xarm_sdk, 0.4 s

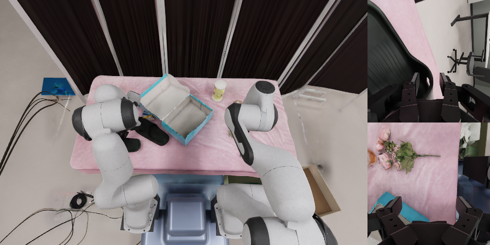R 339 -247 319, 3 2 -100, -100 2 -3, 85. L 305 428 71, -75 32 -57, -50 28 82, 34. Camera -139 17 1230, 47 2 -88, 5 -100 1
right.set_servo_cartesian([339.2, -246.7, 319.3, -178.5, 1.0, -91.1])
right.set_gripper_position(850)
left.set_servo_cartesian([304.7, 427.9, 71.1, 124.9, -2.5, -115.1])
left.set_gripper_position(343)

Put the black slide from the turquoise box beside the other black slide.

left.set_servo_cartesian([332.8, 397.7, 130.7, 124.9, -2.6, -115.0])
left.set_gripper_position(342)
